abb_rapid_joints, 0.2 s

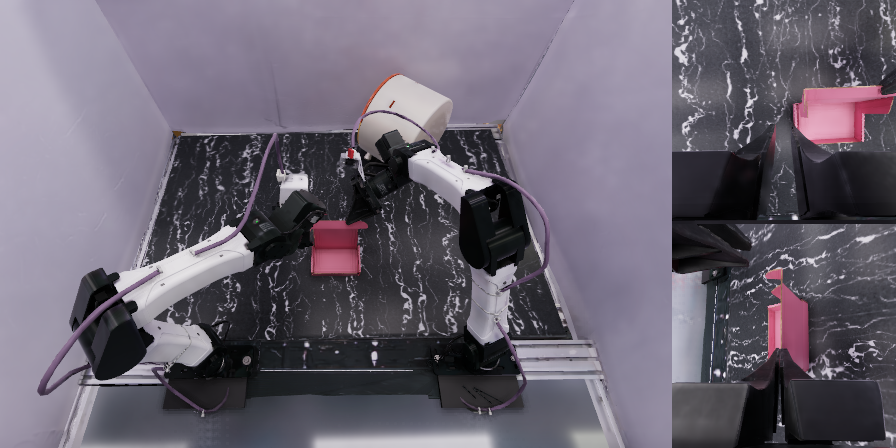R joints 23 118 93 -52 -64 -40, 318 -16 138, -26 86 -44, 86 1 -50, 1. L joints -48 79 61 -36 -30 -35, 270 106 157, 72 -4 -69, -5 -100 1, 17. Camera -127 16 856, 51 0 -86, -1 -100 0
T_ROB_R: MoveAbsJ [23.3,118.1,93.4,-52.1,-64.0,-40.3], vmax, fine, tool0;
T_ROB_R: g_MoveTo 1.1;
T_ROB_L: MoveAbsJ [-47.9,78.9,60.7,-36.0,-30.3,-35.1], vmax, fine, tool0;
T_ROB_L: g_MoveTo 17.4;

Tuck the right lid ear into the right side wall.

T_ROB_R: MoveAbsJ [24.8,111.8,86.9,-41.4,-59.6,-40.0], vmax, fine, tool0;
T_ROB_R: g_MoveTo 0.0;
T_ROB_L: MoveAbsJ [-44.1,71.1,52.1,-29.1,-20.2,-22.5], vmax, fine, tool0;
